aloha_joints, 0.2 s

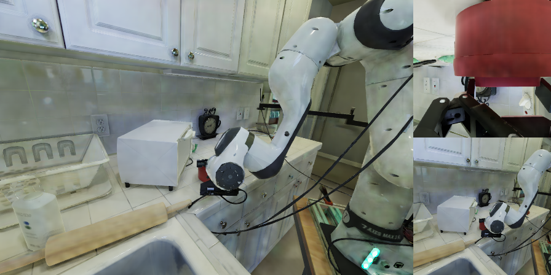R joints -22 17 36 -137 -94 105 150, 536 -98 75, 37 -86 -36, 92 39 0, 74. Camera 362 535 399, 29 -91 -31, -94 -32 6
[-0.387, 0.300, 0.622, -2.394, -1.640, 1.825, 2.624, 0.85]

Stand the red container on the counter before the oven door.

[-0.387, 0.301, 0.622, -2.394, -1.640, 1.825, 2.621, 1.00]
